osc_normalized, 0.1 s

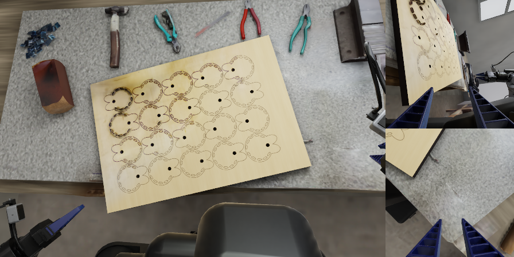R 281 -330 138, 20 24 -95, 76 -65 0, 31. L 124 394 121, 71 -68 -18, -7 -32 95, 54. Camera 151 6 863, 24 13 -96, 4 -99 -12

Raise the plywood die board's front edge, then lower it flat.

[0.000, 0.000, 0.000, 0.000, 0.000, 0.000, 0.42, -0.103, 0.023, -0.094, -0.158, 0.042, -0.003, -0.05]
